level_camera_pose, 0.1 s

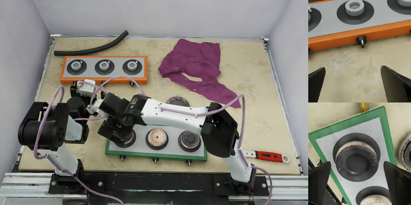R -111 872 359, -40 90 16, 38 0 92, 87. L -243 895 545, 14 22 97, 99 7 -16, 88. Camera 962, 1 87 49, 100 -1 0
R472718340460590516538500592087 L439724386514522597599507484088

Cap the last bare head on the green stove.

R472711341460590518542501591088
